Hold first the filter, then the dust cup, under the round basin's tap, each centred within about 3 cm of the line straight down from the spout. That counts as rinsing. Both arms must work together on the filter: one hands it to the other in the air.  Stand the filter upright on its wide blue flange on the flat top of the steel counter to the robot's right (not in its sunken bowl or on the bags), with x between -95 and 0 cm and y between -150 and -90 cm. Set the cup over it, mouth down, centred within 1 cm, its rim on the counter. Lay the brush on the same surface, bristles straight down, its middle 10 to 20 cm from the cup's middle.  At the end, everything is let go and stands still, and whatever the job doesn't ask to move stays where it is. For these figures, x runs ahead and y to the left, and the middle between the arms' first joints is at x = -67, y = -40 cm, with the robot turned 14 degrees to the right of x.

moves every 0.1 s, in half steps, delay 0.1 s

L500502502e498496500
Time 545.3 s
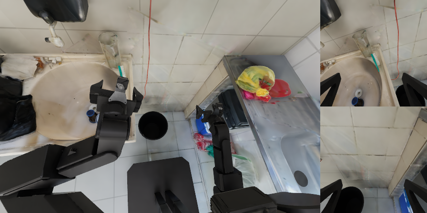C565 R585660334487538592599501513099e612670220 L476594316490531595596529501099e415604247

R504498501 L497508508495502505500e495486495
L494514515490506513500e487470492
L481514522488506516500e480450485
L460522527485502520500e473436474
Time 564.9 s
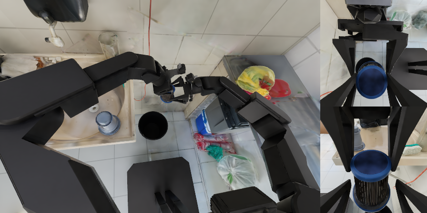C565 R525628331406531488487500599061e634607299 L526618331561579509515500401046e442559279

R483504494500498502490
R485506490498498500491
R489502492500498500491
R491500493 L504496499
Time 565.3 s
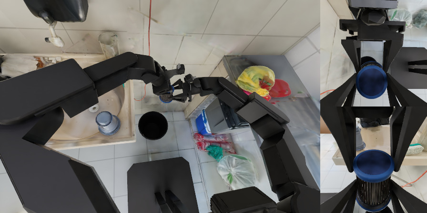C565 R524629331406531487487500599050e634608299 L525619331560580509515500401046e442559280

R491498493 L504496499
R491498493 L504496499
R491500495 L504496499
R491500495 L504496501
R491500495 L504496499
R491498493 L504496499
R491500493 L504496499
R491498493 L504496501
R493500495 L504496499
R493500495 L504496499
R491500493 L504496499500500498527
R491500493 L504496501500500498527
R493500493 L502496498500500500520
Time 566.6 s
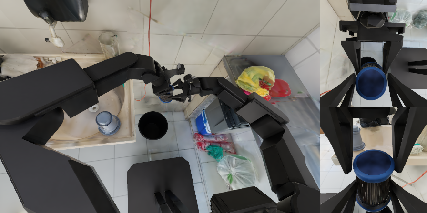C565 R523628330406531487487500599050e633608300 L526619331560579509515500401060e442559279

R504502499
R508502501
R508502501
R506500503
R506500503 L500498498
R506498503 L496496497
R506500503 L482480496500500500526
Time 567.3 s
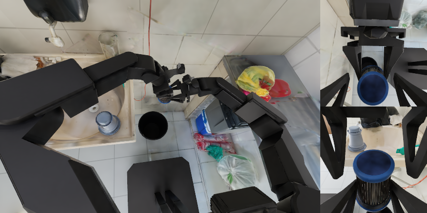C565 R522629330406531486486500599050e632608300 L526619331561579509515499401071e441559279

R504500503 L467464493500500500526
R516496504 L435450487504494501515
R525492506 L410450481504488501500
R557482508500504500490 L392470463502486500500
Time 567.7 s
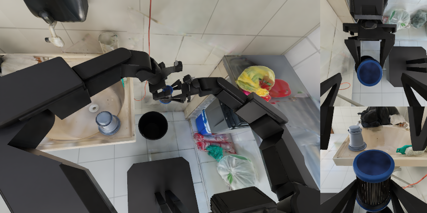C565 R524629330406531486486500599050e634608299 L519613328560579509516499401097e437556274

R578472507500508502490 L392490451502484502500
R607468503500518500490 L389506440499484504500
R620468497500524500490 L388508438499484504500
R628476478500530500490 L387508440500484502500
